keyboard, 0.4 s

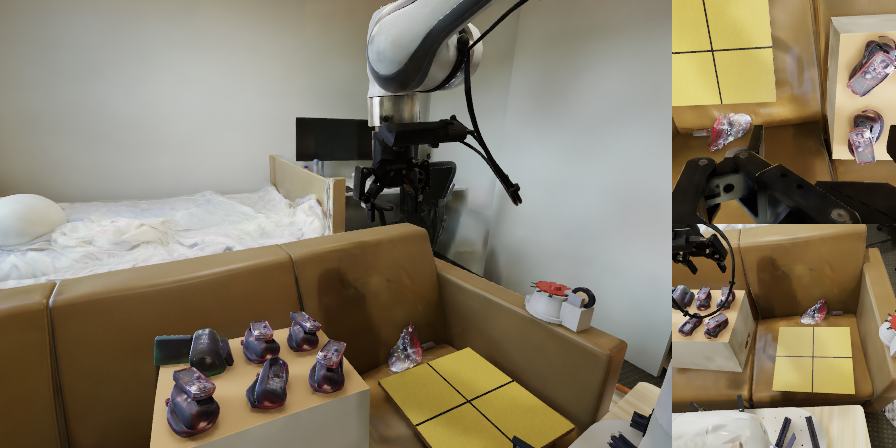R 108 162 604, 5 100 5, -93 6 -36, 85. Camera 776, 0 28 96, 100 0 0

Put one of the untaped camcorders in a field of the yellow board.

> a27 f48 s10 k2 e6
